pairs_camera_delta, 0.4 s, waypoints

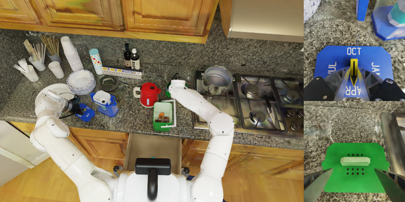R 176 -86 1311, 12 -7 99, 99 6 -11, 76. L -465 66 1251, 23 21 95, 82 49 -31, 12. Camera 1113, 1 -55 -83

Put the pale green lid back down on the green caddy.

R: position x=+8 y=-2 z=+42 rotation rx=+0.0 ry=+0.9 rz=+0.3 grip=+2 | L: rotation rx=-0.1 ry=-0.1 rz=+0.0 grip=-12
